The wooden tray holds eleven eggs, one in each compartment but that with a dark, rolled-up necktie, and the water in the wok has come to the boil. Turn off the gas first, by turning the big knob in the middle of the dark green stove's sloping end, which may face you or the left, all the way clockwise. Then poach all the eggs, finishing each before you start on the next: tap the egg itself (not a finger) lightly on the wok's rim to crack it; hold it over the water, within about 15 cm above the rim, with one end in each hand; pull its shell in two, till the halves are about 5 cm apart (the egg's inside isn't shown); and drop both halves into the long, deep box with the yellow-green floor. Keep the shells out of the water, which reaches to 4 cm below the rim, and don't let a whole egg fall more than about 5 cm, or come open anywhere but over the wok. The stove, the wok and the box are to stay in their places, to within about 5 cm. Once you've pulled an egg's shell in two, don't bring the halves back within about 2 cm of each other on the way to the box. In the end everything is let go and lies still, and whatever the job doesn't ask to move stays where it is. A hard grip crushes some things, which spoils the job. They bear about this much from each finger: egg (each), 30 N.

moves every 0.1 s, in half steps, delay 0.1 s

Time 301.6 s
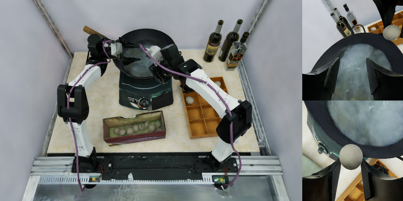C561 R503686386452568556568488573039 L482670409600498506506546411058

R487476508509500506490
R494482509507502505490
R501486506
R502490502
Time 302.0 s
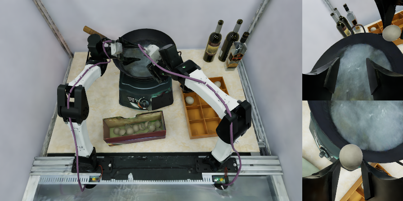C561 R501684387450564558567487573039 L482670409600498506506546411058

R504492501
R504494499
R502494498
R502494498
R502494498
R502496498
R502496498
R502496498
R502496498
R502496498
R502496498
R502496498
R502496498
R502496498
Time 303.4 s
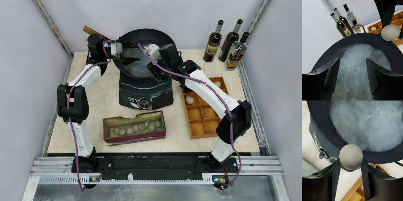C561 R501683388450564559568487572039 L482670409600498506506546411058

hold
hold
hold
hold
hold
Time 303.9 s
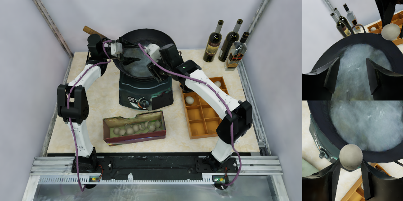C561 R501683387450563559568487572039 L482670409600498506506546411058

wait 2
R498504500
R498508502
R498514502
R498520502
R498522502
R497528504
R497530504
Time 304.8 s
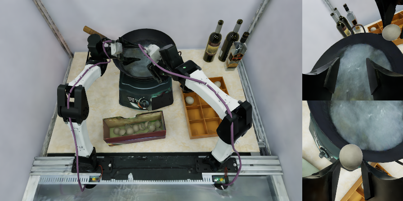C561 R501684387450564558568487572039 L482670409600498506506546411058

R495528505
R495528503
R495526503
R495524503
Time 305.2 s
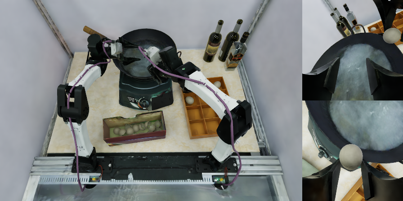C561 R501687387451565558568487572039 L482670409600498506506546411058

R495526503
R500500500
hold
hold
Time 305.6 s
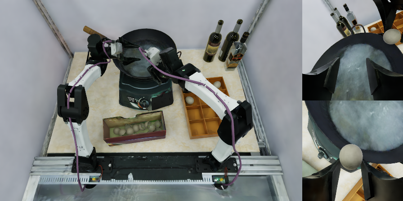C561 R501687387450563559568487572039 L482670409600498506506546411058

hold
R497482508507488493490
R495462517516476486490
R491450531525464482490
R485456542528456476490
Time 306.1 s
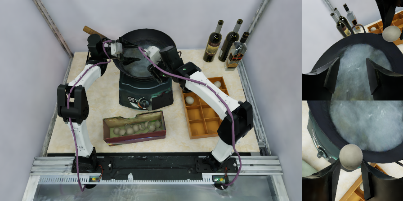C561 R501682388449562560565482574039 L482670409600498506506546411058

R484490552527454472490
R482520560524452465490
R480538564522452465490
R477536567522450465490
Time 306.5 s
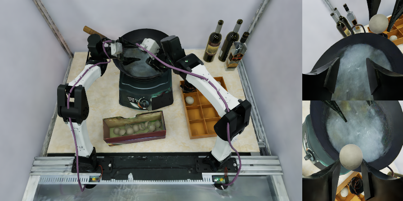C561 R499673395443557560548465580039 L482670409600498506506546411058

R478528565523452469490
R478524559522454473490
R480526548518460477490
R485530530511470483490
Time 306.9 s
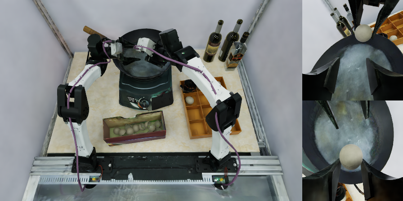C561 R497673405439557555528450582039 L482670409600498506506546411058

R484534526506474485490
R486536522504476486490
R485534528504478486490
R487536528504480488490
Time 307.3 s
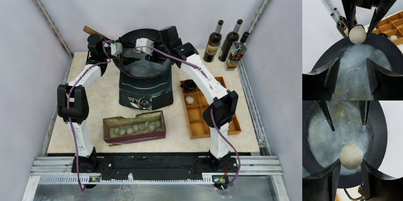C561 R496672408437556553517443581039 L482670409600498506506546411058

R490538527502480488490
R488538524502480488490
R488536522502482490490
R489538517499486492490
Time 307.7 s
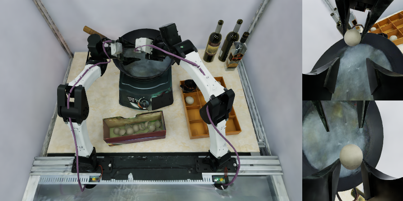C561 R495672412435556551509439579039 L482670409600498506506546411058

R493542509497490493490
R493540507495492495490
R493538507495492495490
R493538507494494497490
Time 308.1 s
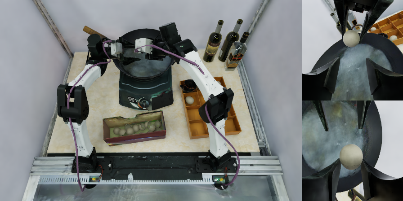C561 R495672412435557550506438578039 L482670409600498506506546411058

R493536507494494497490
R495528505
R497516504
R500506500
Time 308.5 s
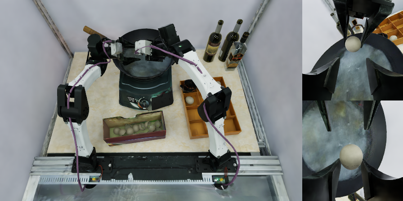C561 R494677413434559547503440580039 L482670409600498506506546411058

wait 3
L510498502
L520496501
L530496501
L540494500
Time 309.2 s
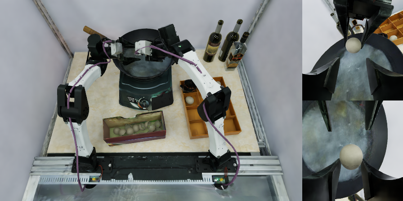C561 R494677413434559547503440580039 L482670409600498506506546412058

L544492503
L533492507
L524492512
L520496513
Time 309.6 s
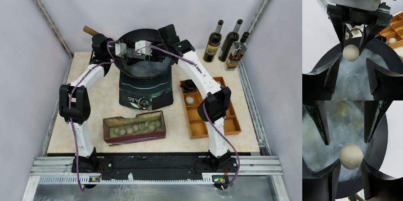C561 R494677413434559547503440580039 L488669408600498504505546412058

R500496500 L524498514
R500494500 L529498511
R500494500 L531500511
R500494500 L526502512
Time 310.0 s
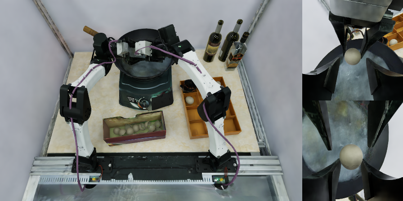C561 R494678413434559546503440580039 L490668408600498505505547412058

R500494500 L518504513
R500494500 L514508514
R500494500 L510510514
R500494500 L510510514
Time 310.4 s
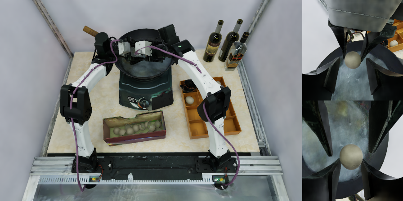C561 R494678413434559546503440580039 L491667408600498505505547412058

R500494500 L510510514
R500494500 L510510514
R500494500 L510510512
R500494500 L508516511
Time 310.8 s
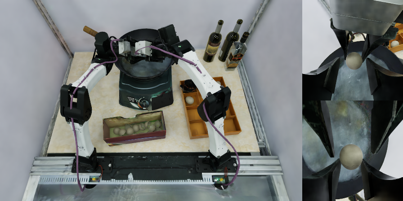C561 R494678413434559546503440580039 L492666408600498506506548412058

R500494500 L505520509
R500494500 L501518506
R500496500 L499508504
R500496500
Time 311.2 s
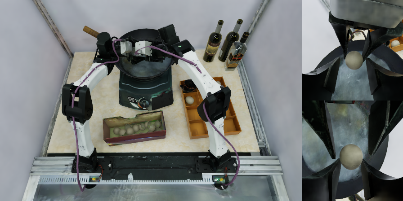C561 R494678413434559546503440580039 L493669410600498506506546411058

R500496500 L498496498
R500496500 L498496498
R500496500 L498496498
R500496500 L498496498
R500496500 L498496498
R500496500 L498496498
R500496500 L498496498
R500496500 L498496498
R500496500 L498496498
R500496500 L498496498
R500496500
R500496500 L498496498
hold
R500496500 L498496498502500500492
L498498500502500500492
L498498500502500500484
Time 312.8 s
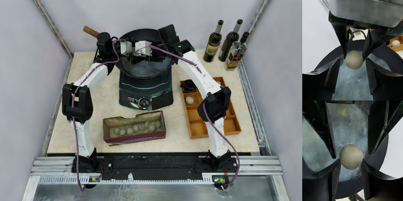C561 R494678413434559546503440580039 L493669410600498506506546412054

L498498498500500500484
L500498498500500500484
L500498500500498500489
L500498502500498500491
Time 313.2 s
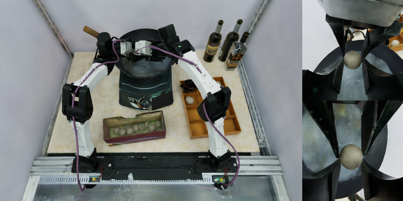C561 R494677413434559547503440580039 L493669409600498505505547412039

L500498502500498500492
L500498502500498500492
R504500499 L496494499
R508500499 L490490498
R514500502 L485484496
R520502503 L481478493
R525502506 L475474490
R533506509 L471472489
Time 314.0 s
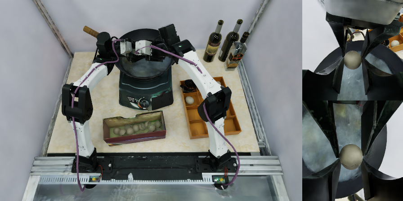C561 R494676413433558547503440580039 L493668409600498505505547412038

R538512514 L465472490
R546518517499504494490 L459472491
R543524497493514491490 L446476469495494503490
R541530472486522488490 L434478445493490505490
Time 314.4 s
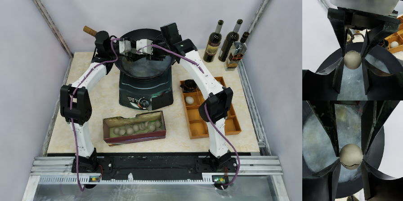C561 R493674412430556544502439579039 L492665407600498506506547412038

R543532470486524486490 L434482443491488505490
R524530451482526487490 L439484436491486507490
R502536436478526486490 L461498429489488506490
R487552415470528485490 L464520419482486509490
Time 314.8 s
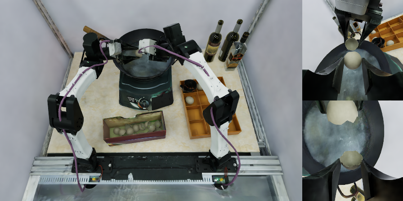C561 R499671408436558551508440580039 L482660399599500513511546412038

R485558431472522485490 L473522441485490508490
R493560430472524485490 L471516443487488508490
R500558433472528485490 L464520444484486510490
R501558419468532483490 L457532428478482511490
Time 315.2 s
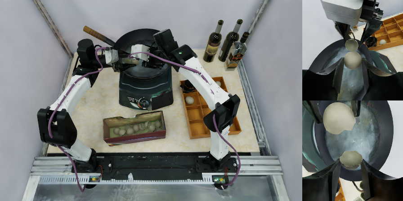C561 R494671396442564550513446583039 L478660388598504518514542411038

R498552433474524486490 L466524444483486507490
R495552428474524486490 L467522442485488508490
R499552429474528484490 L467530442483486507490
R499556419472532483490 L458544431478484509490
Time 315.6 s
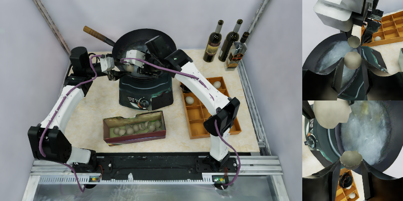C561 R492673386448570549519453586039 L473660378596509525520539410038

R500552433476524484490 L468536444481488507490
R499552431476524484490 L468534444485488508490
R505552432478528484490 L468542444483488507490
R502554423477532482490 L462562433476484508490
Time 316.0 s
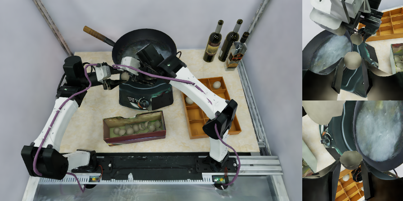C561 R489676375454576547525461588039 L468662367594514532525536410038

R502548438480524485490 L470548449481488507490
R500554435480524485490 L472548449483490505490
R503558440480526483490 L472556449483490505490
R503564432480530483490 L467574438477486506490
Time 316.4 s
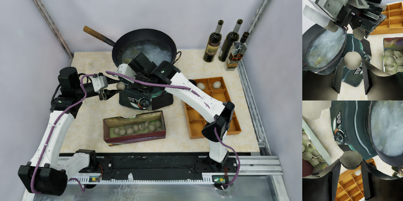C561 R487679364460580544532467589039 L463667358591518538530533411038

R503560444483522481490 L475558452481490505490
R501570443483522481490 L477554454483492505490
R506578446481524479490 L477564456483492505490
R504590438481526477490 L472584447479490507490
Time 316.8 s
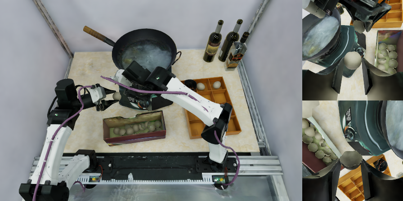C561 R485681355464583543539472588039 L459673349588523542535530411038

R506582448483520477490 L479566456481492503490
R504588448483518477490 L481562456483492503490
R506588450483520477490 L479566456483492503490
R504596448484522475490 L477580452481492503490
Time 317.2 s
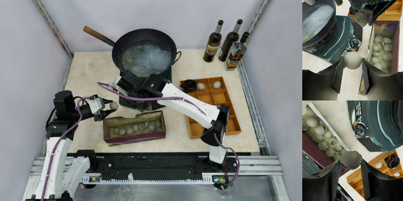C561 R483685347468586539545477586039 L455681342584527547539528413038

R504586452486518475490 L482568459482494501490
R505584458488516476490 L486558461484496501490
R509586467488516474490 L491548466484498499490
R513590472488516472490 L491548468484498499490
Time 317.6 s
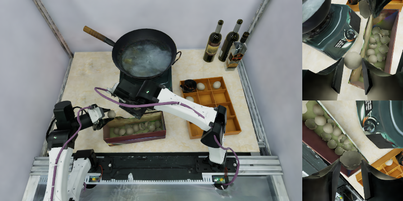C561 R481689340470588537551482584039 L451689335580531551544527414038

R511588471490512472490 L495542471486500498490
R512582474490510472490 L496536473486502498490
R514578478492508472490 L499530478486504496490
R515574484494508473490 L503526478489504494490
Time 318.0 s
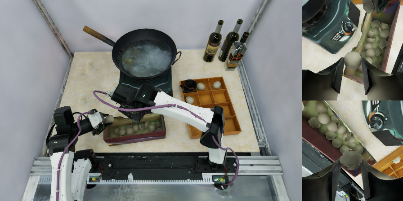C561 R480692336473590534554485583039 L449694332577535553547526415038

R517574484494508473490 L505524479489506492490
R517574484494506473490 L508522477491506493490
R519576483495506471490 L507518479489506490490
R518572487495506471490 L511514481491508491490
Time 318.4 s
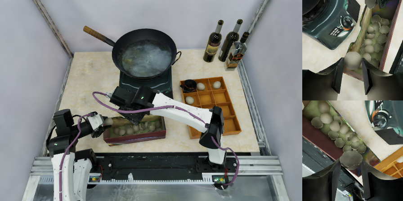C561 R479694334474590534556486582039 L447697330575538554548525416038

R520570491495504471490 L512508486492508489490
R521566495496502471490 L516504488492510489490
R521562497498502473490 L516502490494508487490
R521558497498502475490 L516500490494508487490
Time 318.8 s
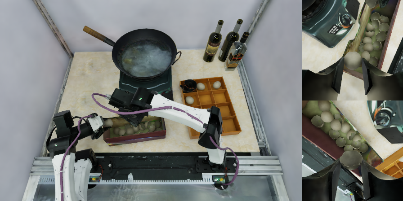C561 R479695333475591533557486581039 L447698329575539554548525416038

R521558497498502475490 L515500492494508487490
R519554497498502477490 L513498494494508489490
R515540496499500482490 L511498496495506491490
R511516498500500490490 L507500497495504493490
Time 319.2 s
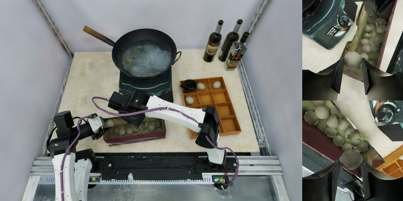C561 R481702333484593532556482581039 L448698328577537552547522414038

R504498501 L504500499
R502492502
R500492502
R498492502
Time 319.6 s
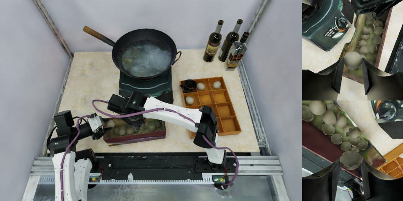C561 R482704332487594532555480581039 L449698328579535550546520413038

R498492502
R498492502
R498492502
R498492502
R498492502
R498492502
R498492502
R498492502
R498494502
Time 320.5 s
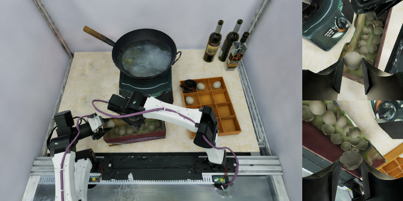C561 R482704333487594532555480581039 L449698328579535550546520413038

R498496500
hold
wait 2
R500496500500500502514 L498502500500500502521
R500496500500500502512 L498502500500500502521
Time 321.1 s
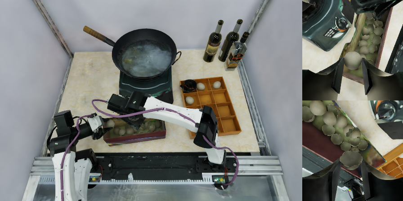C561 R482703333487594532555480581040 L449698328579535550546520414039

R500498500500500502510 L498502500500500502518
hold
hold
hold
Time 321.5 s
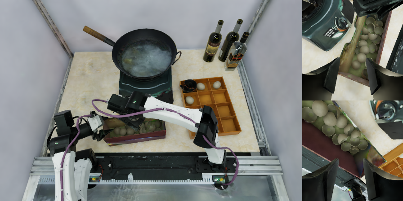C561 R482703333487594532555480581051 L449698328579535550546519413058

hold
R512490500 L492484499
R524480502 L484468497
R548476514498502500500 L489444517503504496500
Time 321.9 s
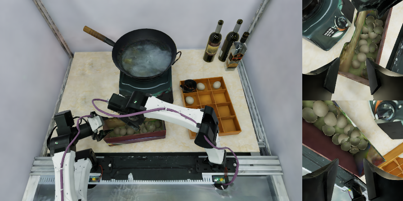C561 R482702333485594532556481581051 L448699328578537550546519413058

R575478524494504499500 L505424533509510493500
R586490530493506495500 L520422538514518490500
R592508533489504492500 L534424552518520489500
R584520532487502490500 L538424567521518485500
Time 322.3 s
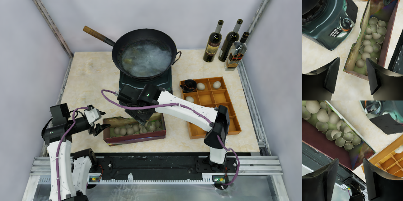C561 R491695337483593533561484578051 L446692333579538548545519413058

R584532530485500490500 L542426578521518485500
R563528524489498492500 L534432568520512487500
R561530526489498494500 L531428574522512487500
R556530529490498498500 L533426576522512487500
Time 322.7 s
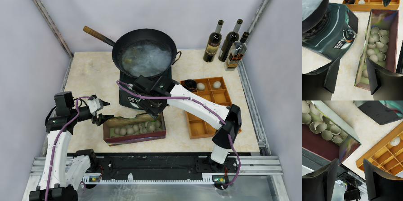C561 R504696342487595529565486575051 L452688343584533542538519410058

R565536537490498498500 L539424583524516488500
R556534533490498498500 L536428568522514487500
R551536534492496499500 L536432568522514487500
R547540534492496501500 L538432569525516486500
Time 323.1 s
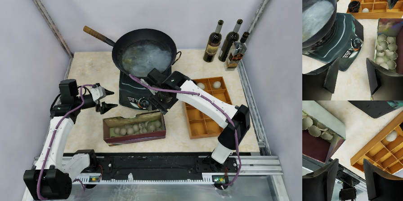C561 R514698348488596526568489573051 L456684354587529539534521408058

R557548539490496500500 L544422578528520486500
R547542534492496499500 L541430563524518488500
R547542536492496501500 L541434561525518486500
R545544534494494501500 L543434561525520486500
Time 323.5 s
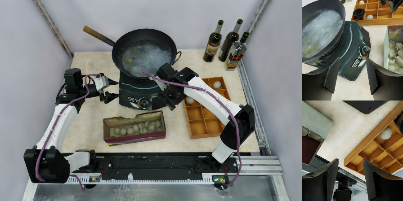C561 R523702353488596524570491570051 L460680366590524536530525408058

R557550537492496501500 L547432572525522484500
R549544534492496499500 L541438561522520487500
R549544534492496501500 L539442559522520487500
R547548534492494501500 L543440559525522486500
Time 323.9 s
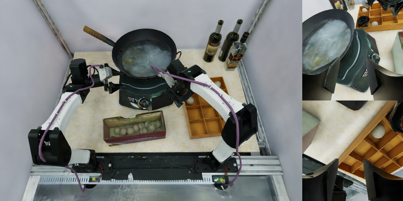C561 R533706359489597522573493568051 L465678377593518531525529408058

R557560535489496502500 L548440570525524486500
R550556530490496500500 L542450557522522487500
R548560532488494500500 L540452555520520487500
R541564533488494500500 L542450555522522487500
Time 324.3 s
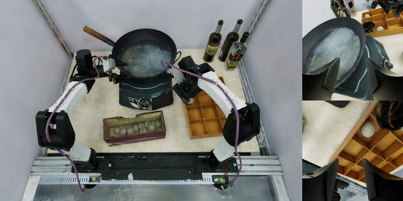C561 R542709364488597522575495566051 L470676388596512525520533408058

R547574534484494499500 L546450566525524486500
R544570529484496499500 L542456555520522489500
R526568524486494500500 L536462544518518489500
R505564519488492500500 L531458531518518491500
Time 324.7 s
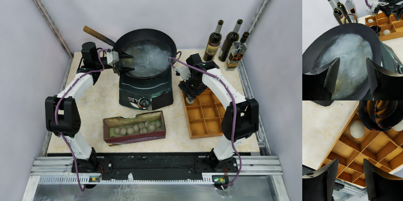C561 R549713370488597519576496565051 L475675400598506518514538409058

R495562517489492502500 L530454529518516491500
R494560515489492502500 L528460525515516492500
R496554514492494501500 L525466518513512494500
R498550510492496501500 L522468514511512494500
